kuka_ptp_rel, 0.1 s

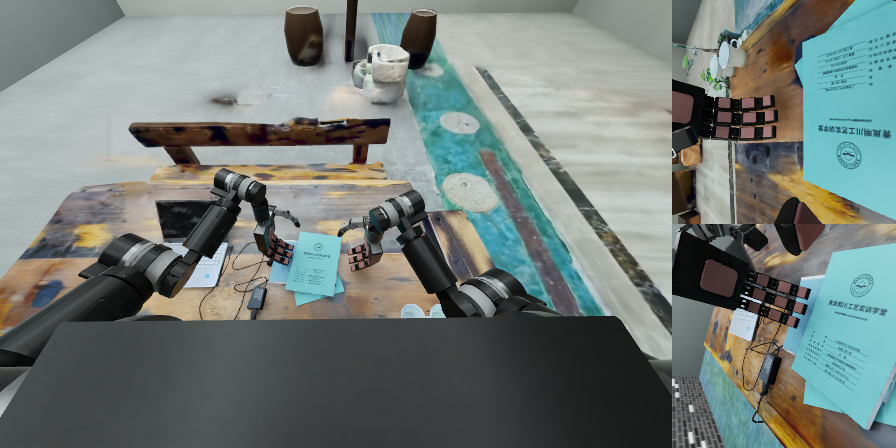R joints 136 -108 -110 -54 -6 95 108, 522 -20 204, 80 40 -45, -55 18 -82, 117, tips -37 85 165, 65 208 225, 63 236 201, 61 255 169. L joints 30 91 123 42 -17 -99 78, 579 166 176, 73 -39 -56, 64 9 77, 117, tips -33 -92 164, 54 -218 212, 49 -244 186, 48 -262 154. Torso joints 16. Base. Camera 112 2 963, 55 0 -84, -1 -100 0

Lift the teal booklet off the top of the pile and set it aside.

R: PTP_REL {A1 2.47, A2 0.00, A3 0.13, A4 4.93, A5 3.07, A6 -0.71, A7 3.58}
R: GRIP(116.7)
L: GRIP(117.4)
